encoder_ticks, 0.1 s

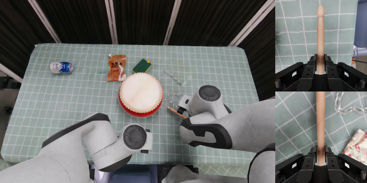R joints 4 -3 -22 -170 -35 161 -85, 282 -331 44, -9 -14 -99, 83 -55 0, 15. L joints -25 -10 -32 -170 4 157 -9, 187 8 71, 6 13 -99, -99 12 -4, 14. Camera 120 -35 856, 37 -2 -93, -1 -100 1
2099,2012,1797,111,1645,3884,1084,15,1763,1939,1678,118,2094,3835,1945,14

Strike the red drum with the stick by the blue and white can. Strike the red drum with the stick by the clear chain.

2099,2012,1797,111,1645,3884,1084,0,1816,2030,1667,133,2175,3883,1886,0
